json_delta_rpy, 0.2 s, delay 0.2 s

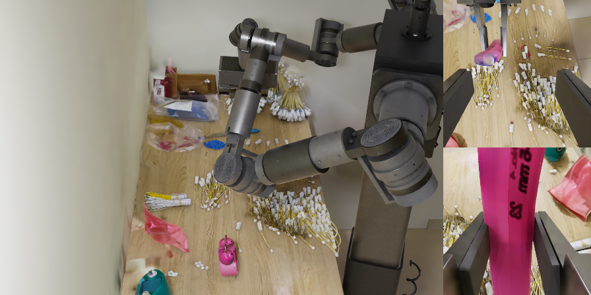R 456 -112 293, -13 81 -58, 99 16 -1, 22. L 411 -40 424, 9 -57 -82, -99 -16 0, 47. Camera 37 1524 1361, 23 -78 -58, -96 -28 0

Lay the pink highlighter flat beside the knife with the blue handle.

{"right": {"position": {"x": 12.4, "y": -9.7, "z": -13.6}, "rotation": {"roll": -2.1, "pitch": 1.4, "yaw": -3.1}, "grip": 0.14}, "left": {"position": {"x": -0.6, "y": 0.3, "z": -1.3}, "rotation": {"roll": -0.3, "pitch": 0.2, "yaw": -0.1}, "grip": 0.60}}
